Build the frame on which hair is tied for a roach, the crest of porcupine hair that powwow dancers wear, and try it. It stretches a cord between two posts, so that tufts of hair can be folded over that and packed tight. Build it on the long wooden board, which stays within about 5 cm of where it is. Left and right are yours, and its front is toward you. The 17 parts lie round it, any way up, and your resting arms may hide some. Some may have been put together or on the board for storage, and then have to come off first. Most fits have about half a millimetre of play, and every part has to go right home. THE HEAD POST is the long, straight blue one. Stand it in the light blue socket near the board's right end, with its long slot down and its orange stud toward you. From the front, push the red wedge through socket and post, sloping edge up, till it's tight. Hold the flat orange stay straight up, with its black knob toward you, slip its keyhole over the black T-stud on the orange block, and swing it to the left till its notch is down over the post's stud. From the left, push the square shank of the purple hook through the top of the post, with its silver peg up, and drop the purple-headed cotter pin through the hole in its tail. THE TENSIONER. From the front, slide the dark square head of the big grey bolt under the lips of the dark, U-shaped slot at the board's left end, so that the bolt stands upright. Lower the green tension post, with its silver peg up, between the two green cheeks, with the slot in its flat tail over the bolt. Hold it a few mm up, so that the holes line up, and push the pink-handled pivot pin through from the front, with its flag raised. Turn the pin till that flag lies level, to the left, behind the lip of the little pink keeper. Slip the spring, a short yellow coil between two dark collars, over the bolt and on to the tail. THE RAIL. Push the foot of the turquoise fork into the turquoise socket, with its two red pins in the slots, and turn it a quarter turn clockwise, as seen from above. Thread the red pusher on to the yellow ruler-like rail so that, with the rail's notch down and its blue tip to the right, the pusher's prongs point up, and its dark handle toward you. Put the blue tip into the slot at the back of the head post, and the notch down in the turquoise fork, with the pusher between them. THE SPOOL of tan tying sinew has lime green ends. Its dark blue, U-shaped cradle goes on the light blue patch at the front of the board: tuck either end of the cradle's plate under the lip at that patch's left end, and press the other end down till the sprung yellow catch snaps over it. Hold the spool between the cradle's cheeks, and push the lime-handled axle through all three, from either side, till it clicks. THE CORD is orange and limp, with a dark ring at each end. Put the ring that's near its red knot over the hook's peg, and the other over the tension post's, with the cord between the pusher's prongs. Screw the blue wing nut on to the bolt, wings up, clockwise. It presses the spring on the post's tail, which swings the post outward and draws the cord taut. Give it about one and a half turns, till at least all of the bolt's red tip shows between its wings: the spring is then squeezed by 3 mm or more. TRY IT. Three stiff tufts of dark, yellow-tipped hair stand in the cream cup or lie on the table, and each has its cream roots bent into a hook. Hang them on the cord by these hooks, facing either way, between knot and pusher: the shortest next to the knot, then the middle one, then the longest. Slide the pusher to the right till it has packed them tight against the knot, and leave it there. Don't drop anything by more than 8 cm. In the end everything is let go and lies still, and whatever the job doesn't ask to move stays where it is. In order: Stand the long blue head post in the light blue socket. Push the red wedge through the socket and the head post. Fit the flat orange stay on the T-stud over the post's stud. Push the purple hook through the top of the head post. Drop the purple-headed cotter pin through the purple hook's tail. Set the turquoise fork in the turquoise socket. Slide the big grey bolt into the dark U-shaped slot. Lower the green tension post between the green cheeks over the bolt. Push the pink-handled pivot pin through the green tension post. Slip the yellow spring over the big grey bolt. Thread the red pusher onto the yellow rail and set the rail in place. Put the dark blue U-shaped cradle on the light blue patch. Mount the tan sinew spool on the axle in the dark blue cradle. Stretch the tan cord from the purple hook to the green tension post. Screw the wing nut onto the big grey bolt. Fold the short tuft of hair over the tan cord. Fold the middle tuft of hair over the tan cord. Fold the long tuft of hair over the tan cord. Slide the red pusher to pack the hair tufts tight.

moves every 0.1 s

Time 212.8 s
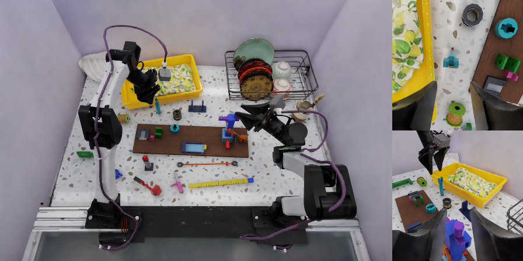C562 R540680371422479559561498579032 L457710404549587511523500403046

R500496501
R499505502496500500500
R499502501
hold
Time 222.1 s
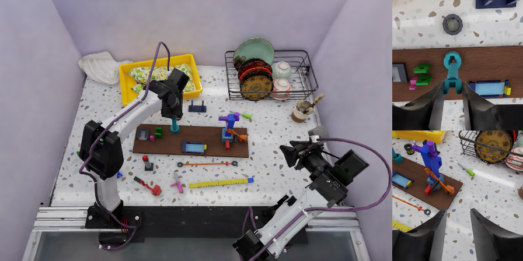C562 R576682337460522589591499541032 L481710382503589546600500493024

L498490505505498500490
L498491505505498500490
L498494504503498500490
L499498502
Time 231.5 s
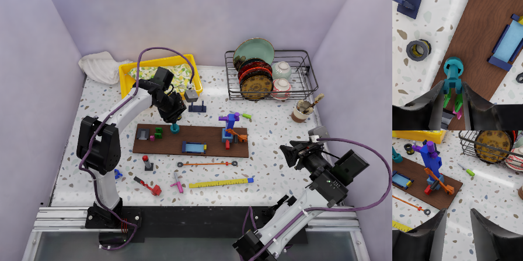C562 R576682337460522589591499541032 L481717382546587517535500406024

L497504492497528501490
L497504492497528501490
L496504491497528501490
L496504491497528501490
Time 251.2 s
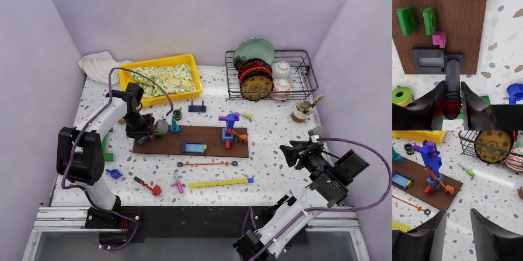C562 R576682337460522589591499541032 L445724366522597500497501400021

L502499504
L501499504
L501499506
L501499508
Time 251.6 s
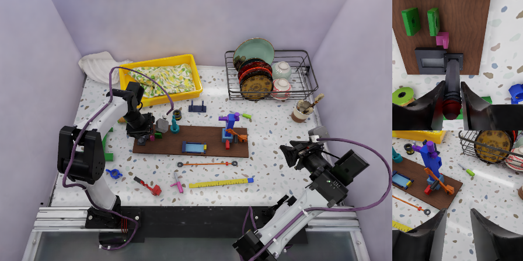C562 R576682337460522589591499541032 L445724367522597500497501400021

L501499509
L501499509
L502499511
L502499514
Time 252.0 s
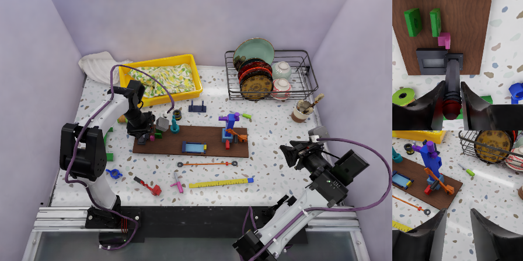C562 R576682337460522589591499541032 L446724368522598498497499400021

L501499513503501499490
L500499509
L500499508503501499490
L500499508503501499490
L500499508503501499490
L500499508503501499490
L500499507503501499490
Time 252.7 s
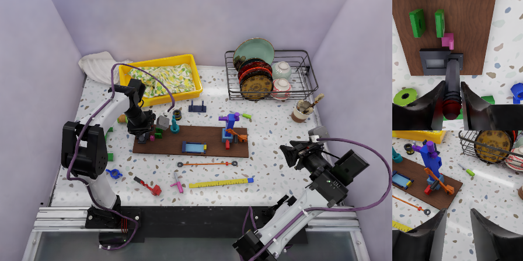C562 R576682337460522589591499541032 L446724369522598498497498400021

L501499507503501499490
L501499507503500499490
L501499507503500499490
L501499507
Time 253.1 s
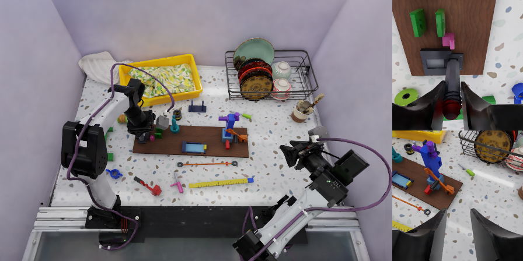C562 R576682337460522589591499541032 L446724370523597499496500400021

L501499506
hold
L501499495
L501499495
L501499495
L501499495
L501499495
L501499495
L500499495
L500499496
L500499496
L500499498
L499499501
L499499504
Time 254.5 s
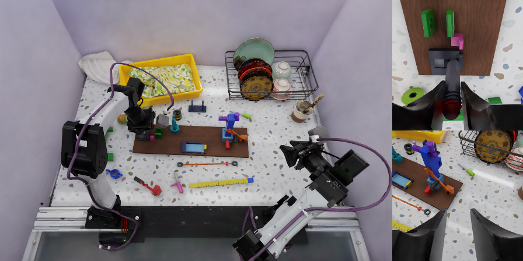C562 R576682337460522589591499541032 L446724372523597501496502400021

L500499508
L501499510
L501499511
L501499512
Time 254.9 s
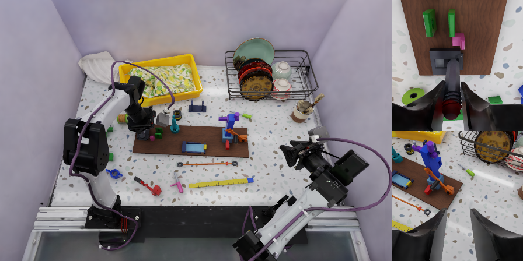C562 R576682337460522589591499541032 L446724373523597499496500400021

L501499513
L501499515
L501499517
L502499516503500500490
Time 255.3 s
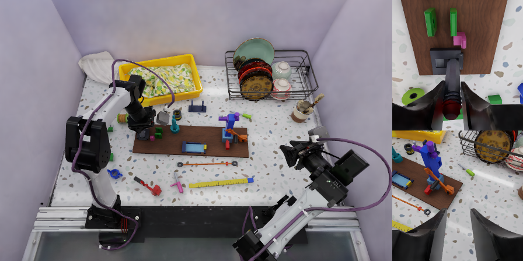C562 R576682337460522589591499541032 L446724373522598496497497400021

L502499516505500499490
L502499515505500499490
L502499516505500499490
L502499516505500499490
L502499516506500499490
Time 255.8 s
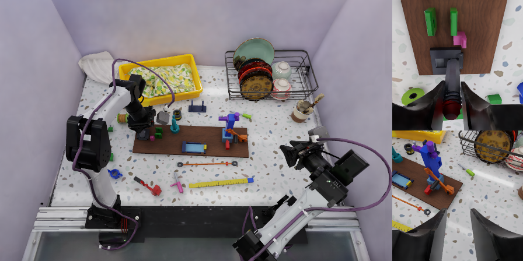C562 R576682337460522589591499541032 L446724373522598496497496400021

L502499515506500499490
L502499515506500499490
L503499515506500499490
L502499515506500499490
L502499515506500499490
L503499515506500499490
L502499515506500499490
L502499515506500499490
L502500515506500499490
L502500515506500499490
L501501515506500499490
L501501515506500499490
L501502515506500499490
L501502515506500499490
L501502515506500499490
L501502515506500499490
L501502515506500499490
L501502515506500499490
L501502515506500499490
L501502515506500499490
L501502515506500499490
L501502515506500499490
L501502515506500499490
L501501515506500499490
L501502515506500499490
L501502514506500499490
L501501514507500500490
L502501514508501500490
L502501514509501500490
L502501514510502501490
L502501514510501501490
L501501514510501501490
L500501514510501501490
L500501514510501501490
L500501514510501501490
L500501514510501501490
L500501514510501501490
L500501514510501501490
L500501514510501501490
L500501514510501501490
L500501514510501501490
L500501514510501501490
L500501514510501501490
L500501513510501501490
L500501512510501501490
L500501510510501501490
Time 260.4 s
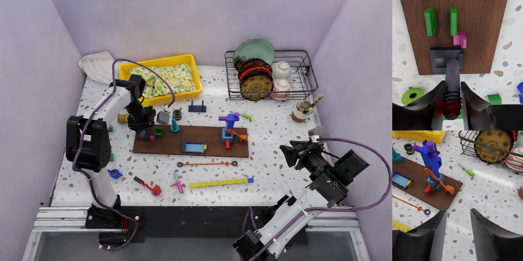C562 R576682337460522589591499541032 L446724373521598496497496400021

L500501509510501501490
L500501510510502501490
L500501504506502501490
L499501498504502501490
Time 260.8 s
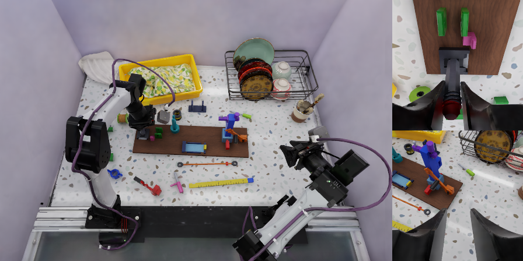C562 R576682337460522589591499541032 L446724376521598501497502400021

L499501498504502501490
L499501498504502501490
L500501499503502501490
hold
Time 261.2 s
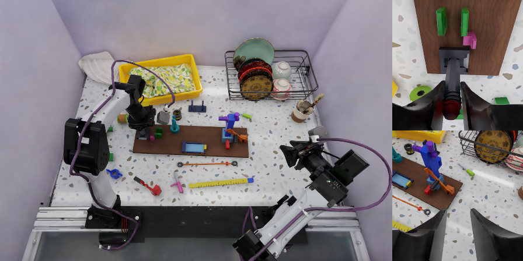C562 R576682337460522589591499541032 L446724376521598504497505400021

hold
hold
hold
hold
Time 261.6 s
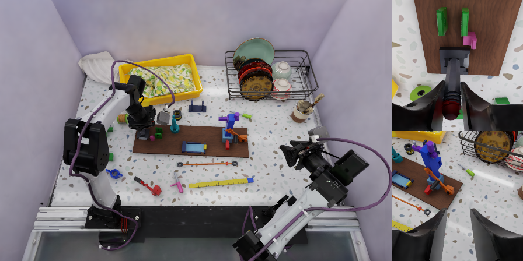C562 R576682337460522589591499541032 L446724376521598505497505400021

hold
hold
L500501499500501500524
L500501499500501500524
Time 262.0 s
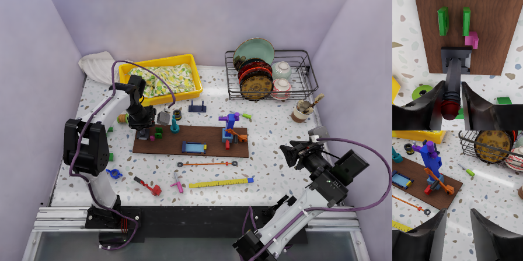C562 R576682337460522589591499541032 L446724378521598507495509401032

L499501498499500500521
L497502488494498500500
L497502487493497499500
L497502487493497499500
L497502487493497499500
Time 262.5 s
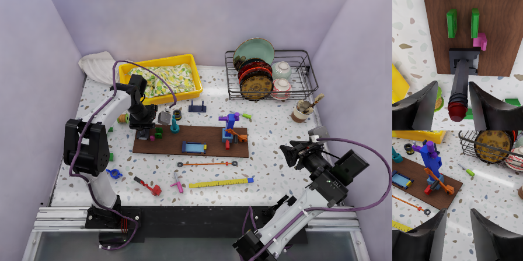C562 R576682337460522589591499541032 L447724379520597510493511401044

L495494483492497500500
L492486480490496500500
L490471488494496499500
L490457500500496498500
